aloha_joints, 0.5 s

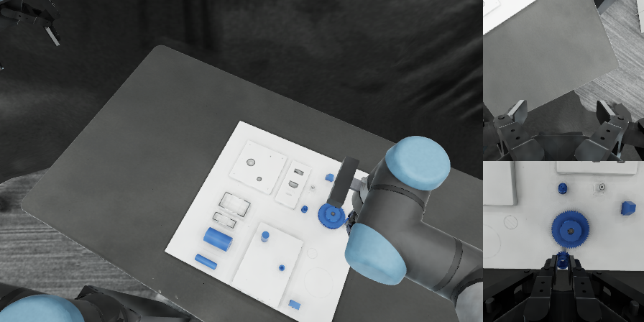R joints -183 -84 128 -135 -90 -93, 433 -138 76, 0 0 -100, 100 0 0, 14. L joints -167 -104 100 -86 -90 133, 351 469 363, -1 0 -100, -87 50 1, 85. Camera 154 -10 766, 39 19 -90, 44 -90 0
[-2.911, -1.807, 1.750, -1.509, -1.570, 2.321, 1.00, -3.198, -1.466, 2.238, -2.349, -1.567, -1.626, 0.17]

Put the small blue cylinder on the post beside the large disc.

[-2.911, -1.807, 1.750, -1.509, -1.570, 2.321, 0.99, -3.200, -1.457, 2.234, -2.348, -1.567, -1.628, 0.00]
